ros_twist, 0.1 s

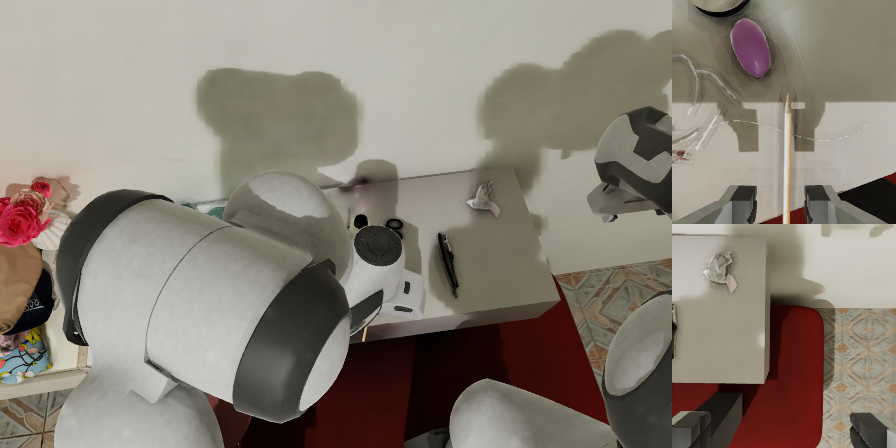R 331 -489 254, -1 0 -100, 1 -100 0, 78. L 298 -57 38, -1 0 -100, -35 -94 1, 27. Camera 27 43 947, 45 -6 -89, -14 -99 0

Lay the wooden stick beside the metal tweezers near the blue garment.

right_twist: {linear: {x: 0.000, y: 0.000, z: 0.000}, angular: {x: 0.00, y: 0.00, z: 0.00}}
right_gripper: {position: 0.078}
left_twist: {linear: {x: 0.001, y: -0.001, z: -0.020}, angular: {x: 0.00, y: 0.00, z: 0.00}}
left_gripper: {position: 0.029}
